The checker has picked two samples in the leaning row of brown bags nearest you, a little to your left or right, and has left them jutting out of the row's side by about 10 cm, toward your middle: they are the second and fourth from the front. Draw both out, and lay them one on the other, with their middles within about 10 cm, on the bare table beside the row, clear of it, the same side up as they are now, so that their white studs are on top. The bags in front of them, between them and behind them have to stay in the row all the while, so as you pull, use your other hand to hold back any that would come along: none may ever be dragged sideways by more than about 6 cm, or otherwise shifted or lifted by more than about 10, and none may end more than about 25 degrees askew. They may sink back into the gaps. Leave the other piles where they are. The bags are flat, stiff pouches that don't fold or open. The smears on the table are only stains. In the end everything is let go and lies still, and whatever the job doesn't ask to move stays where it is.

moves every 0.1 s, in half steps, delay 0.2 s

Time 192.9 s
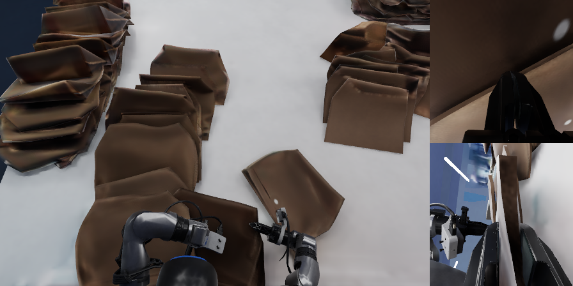C561 R535735298407503537509598516014e563705251 L489736283493600500472498404000e461667282

L494502501
L494502501
L494502501
L494502501
L496502501
L496502501
hold
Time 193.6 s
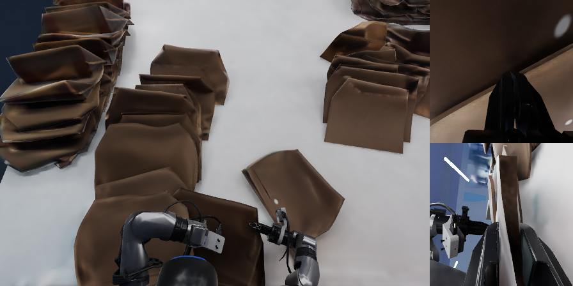C561 R535735298407503537509598516014e563705251 L488736283493600500472498404000e460667282

hold
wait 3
R501492496 L504494501500500512500
R503486493 L510488502500500522500
R510480490 L509484506501500529500
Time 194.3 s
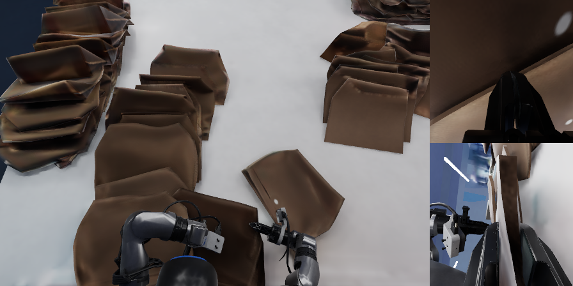C561 R535735298407503537510598516014e563704251 L488737283491600500472497404000e461667282

R514482488502502500490 L509486506503498527500
R519488483502506502490 L505490507503500525500
R522492480502506502490 L503494507502500521500
R522494480502508502490 L500496508503500517500
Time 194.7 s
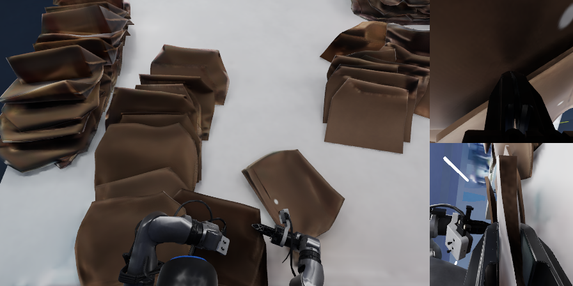C561 R537732296407503538510598516014e565703249 L489735282474597499471491405000e471666280

R517494487504506503490 L503496507502498511500
R517494485504508503490 L503496507503498507500
R521494484504512503490 L503496507
R526494481503514505490 L501496506
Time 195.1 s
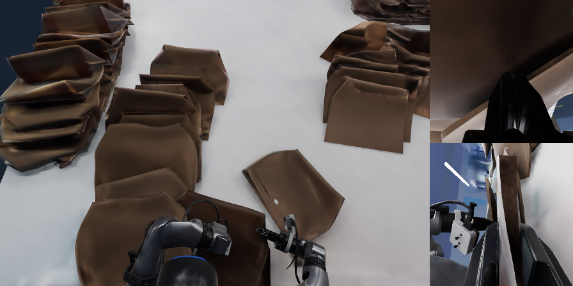C561 R541732292409503541510598515014e567702244 L489734282464593500472489405000e477666278

R523494484504514503490 L501496506
R520494490504512503490 L501498504
R520492492504512503490 Le505488493
R519494496504512503490 Le505488493
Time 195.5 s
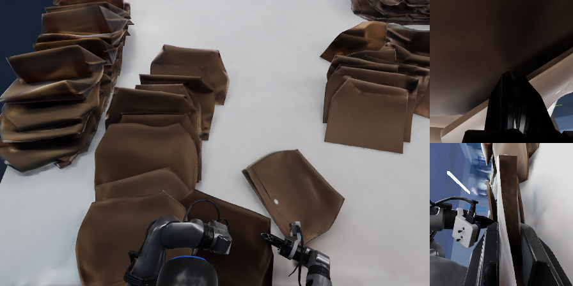C561 R544732288412501548509598515014e568701240 L489734283464593501472490404000e477666278

R522494494504514503490
R522496494504514503490 L500502498
R521496496504512503490
R519496497504512503490
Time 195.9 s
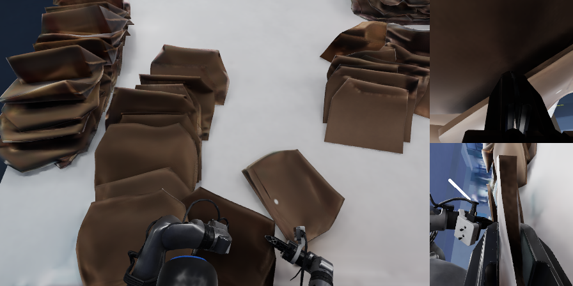C561 R547732287415500553509598515014e569701237 L489734284464593502472491404000e478665277

R519496496502512502490
R517496495502512502490
R515496499502510502490
R514496501502508502490
